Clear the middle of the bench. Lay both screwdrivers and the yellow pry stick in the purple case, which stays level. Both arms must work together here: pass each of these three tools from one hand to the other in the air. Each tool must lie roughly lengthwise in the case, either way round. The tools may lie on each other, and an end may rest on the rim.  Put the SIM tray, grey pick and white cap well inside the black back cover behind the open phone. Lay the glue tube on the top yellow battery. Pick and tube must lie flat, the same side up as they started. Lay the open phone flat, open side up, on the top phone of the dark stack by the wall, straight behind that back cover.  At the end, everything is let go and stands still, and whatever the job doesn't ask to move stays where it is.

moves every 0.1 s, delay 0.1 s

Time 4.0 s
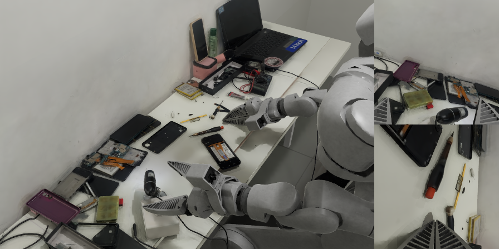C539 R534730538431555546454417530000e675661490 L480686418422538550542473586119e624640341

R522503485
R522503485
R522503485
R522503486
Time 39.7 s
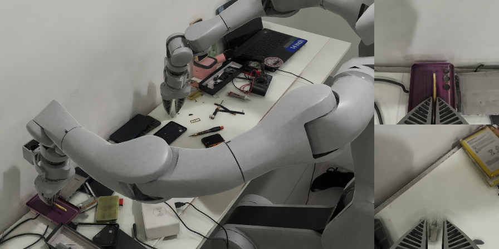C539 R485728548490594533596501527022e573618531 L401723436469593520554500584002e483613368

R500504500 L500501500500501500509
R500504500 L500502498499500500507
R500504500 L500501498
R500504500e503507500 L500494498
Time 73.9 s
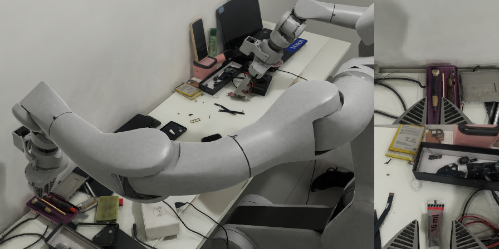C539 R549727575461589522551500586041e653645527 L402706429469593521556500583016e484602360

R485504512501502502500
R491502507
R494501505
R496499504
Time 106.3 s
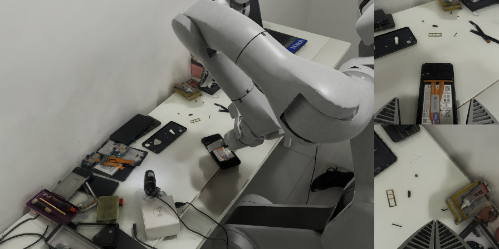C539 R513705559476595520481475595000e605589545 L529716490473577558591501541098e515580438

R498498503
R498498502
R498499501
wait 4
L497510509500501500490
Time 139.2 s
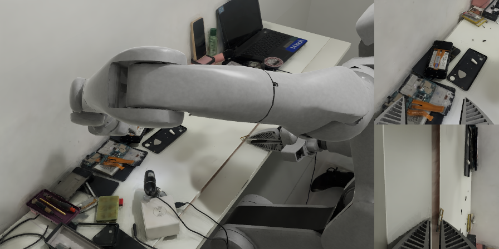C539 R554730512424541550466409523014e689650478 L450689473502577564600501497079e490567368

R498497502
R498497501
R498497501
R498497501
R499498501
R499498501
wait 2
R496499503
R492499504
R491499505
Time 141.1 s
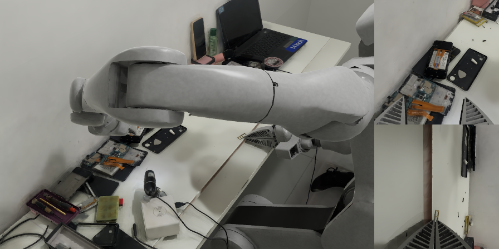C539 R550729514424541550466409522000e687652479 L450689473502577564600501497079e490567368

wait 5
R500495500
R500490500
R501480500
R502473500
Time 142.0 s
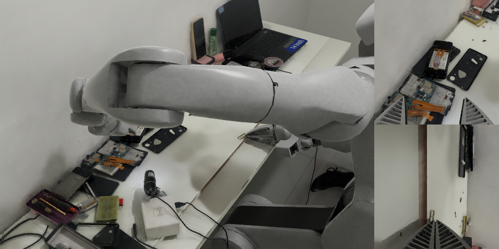C539 R550725514424541550466409522000e687651480 L450689473502577564600501497079e490567368

R502482500
R502496500
R502501501
hold
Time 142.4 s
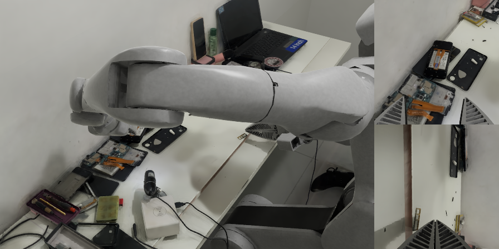C539 R550720514424541550466409522000e689647484 L450689473502577564600501497079e490567368

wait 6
R515498509494500492500
R531496518488501484500
R523496506492499488500
R510502492497498495500
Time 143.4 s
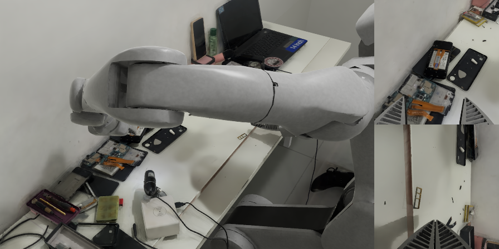C539 R557719520431555547454417531000e690641492 L450689473502577564600501497079e490567368

R503504497
R501502499
hold
hold
hold
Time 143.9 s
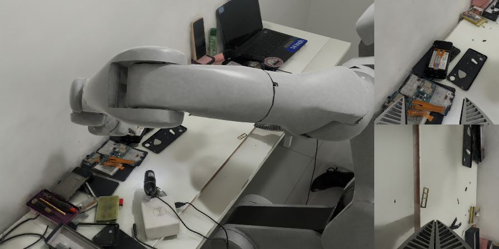C539 R558720519431556546453417532000e690640494 L450689473502577564600501497079e490567368

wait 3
R486503497
R472507493
R473498503
R485493508502501503500
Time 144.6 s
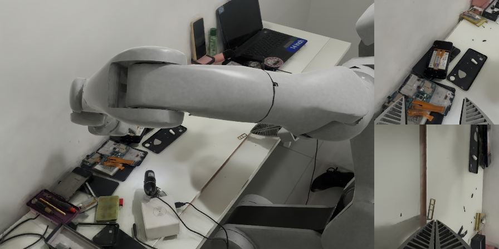C539 R552722516432557545453418532000e687645492 L450689473502577564600501497079e490567368

R496496503
R499498501
hold
hold
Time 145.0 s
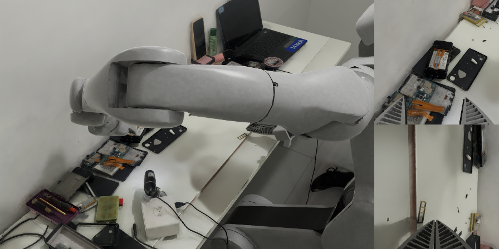C539 R551721517431556546453417531000e685648492 L450689473502577564600501497079e490567368

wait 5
R492509500
R484518501
R484516502
R489510502
R495509500
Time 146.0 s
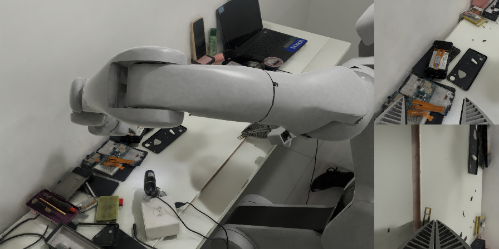C539 R547727518432556547453417531000e683653489 L450689473502577564600501497079e490567368

R498509499
R498506499e502502492
R498505499e502502492
R500504498
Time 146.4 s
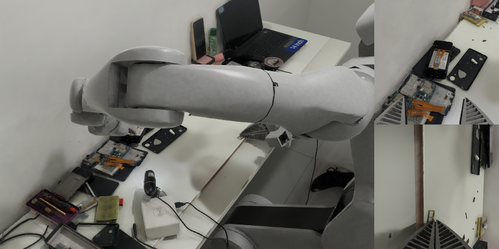C539 R546730518431556547454417531000e682654488 L450689473502577564600501497079e490567368

R501502498
R501502498
R500502498
R500502498
R500502498
R500502498
R500502498
R500503499
R501503499
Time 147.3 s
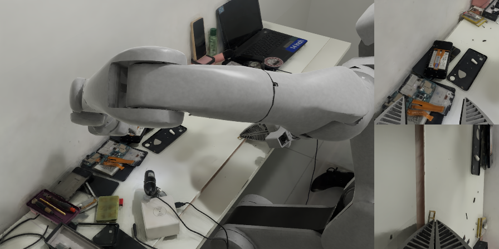C539 R546730518431555547454417531000e682655487 L450689473502577564600501497079e490567368

R501503499
R501503499
R501503499
R501503499
R501503499
R501503499
R501503499
R501503499
R503503498
R505503497
R506503496
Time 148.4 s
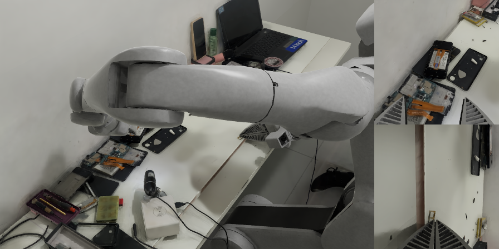C539 R547730518431555547454417531000e683654487 L450689473502577564600501497079e490567368

R506503495
R505503496
R505503497
R504503498
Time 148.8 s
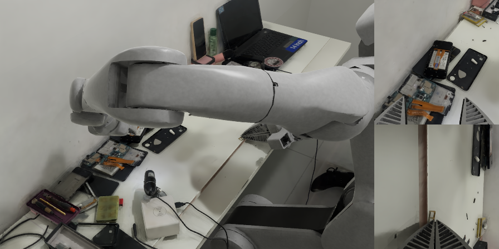C539 R547730517431555547454416531000e683654486 L450689473502577564600501497079e490567368

R503503499
R503499499
R503495499
R502489500
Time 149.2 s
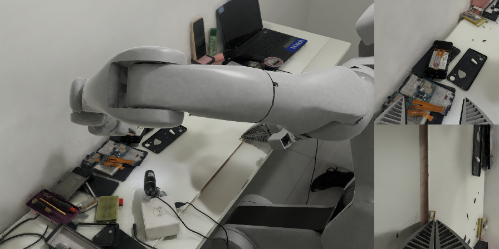C539 R548730516431556546453417531000e684653486 L450689473502577564600501497079e490567368

R501484501
R503487499503500504516
R507493496505500507516
R511500492505500508514e513492476
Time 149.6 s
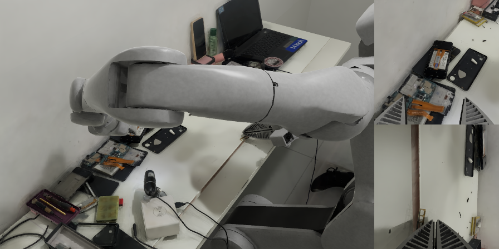C539 R549725515428551548458414528012e686651485 L450689473502577564600501497079e490567368

R511500491505500508500e512493475
R510508492503500505500
R507514495502500504500
R503513498
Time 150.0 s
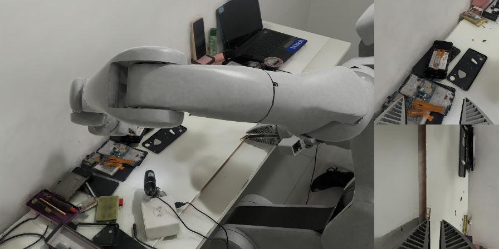C539 R552727513424542550465409523014e689650478 L450689473502577564600501497079e490567368

R501510499
R499504500
R498499501
R498497501
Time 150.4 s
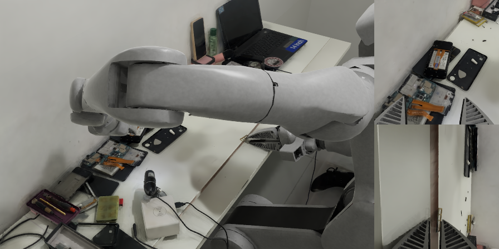C539 R553730512424542550466409523014e689651477 L450689473502577564600501497079e490567368

R498497501
R498497501
R498497501
R498498501
R499499501
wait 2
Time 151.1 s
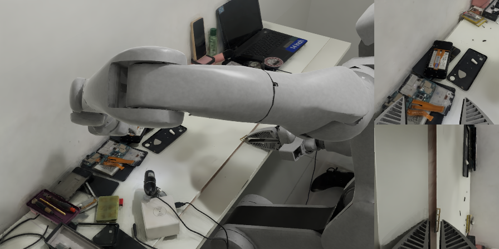C539 R553730513424541550466409523014e688651477 L450689473502577564600501497079e490567368

hold
R496500501
R493500502
R493500503
R494500504
R496500503
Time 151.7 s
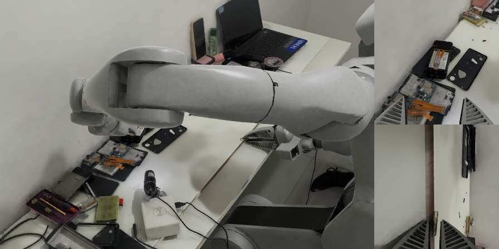C539 R550730513424541550466409523014e687652477 L450689473502577564600501497079e490567368

R498500502
R499500501501500499485
R500501500501500499485
R500499502
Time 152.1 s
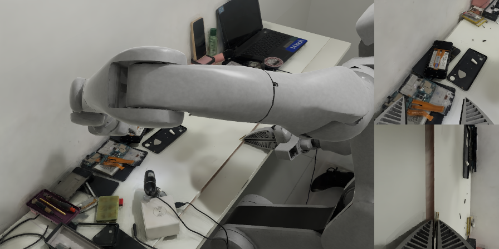C539 R550730513424542550465409523001e687653477 L450689473502577564600501497079e490567368

R500499502
R500499502
R500499502
R500499502
R500499502
R500499502
R500499502
R500494502
R500489502
R500477502
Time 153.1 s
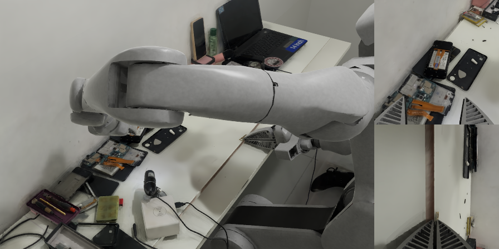C539 R549728513424541550466409523001e687652478 L450689473502577564600501497079e490567368

R501472502
R502482502
R503494501
R503500501
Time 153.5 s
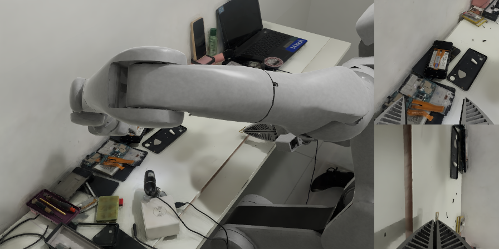C539 R549721513424541550466409523001e688650480 L450689473502577564600501497079e490567368

R502500502
R502500502
R502500502
hold
hold
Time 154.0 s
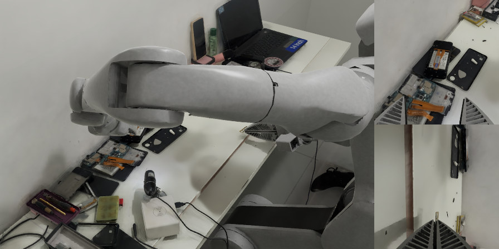C539 R549721514424541550466409523001e688650480 L450689473502577564600501497079e490567368

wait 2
R484500500499498499499
R468499500498496497499
R447494502498493496499
R434492503498491495499
